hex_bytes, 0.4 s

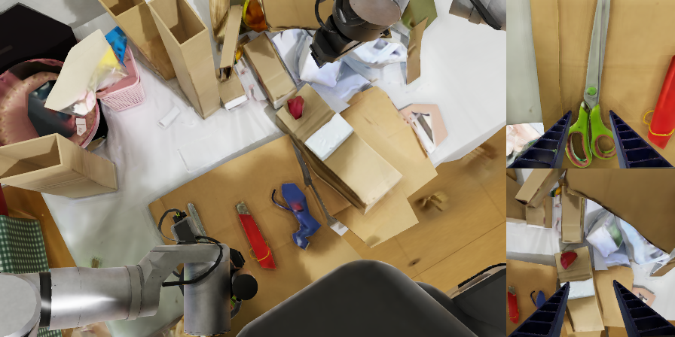R 144 774 367, -14 98 11, 83 6 56, 59. L -78 947 -9, -7 99 12, 87 0 49, 51. Camera 989, 0 98 20, 100 0 0

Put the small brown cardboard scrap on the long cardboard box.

8008008008008008006B382E7FF6F08008007FC7F7
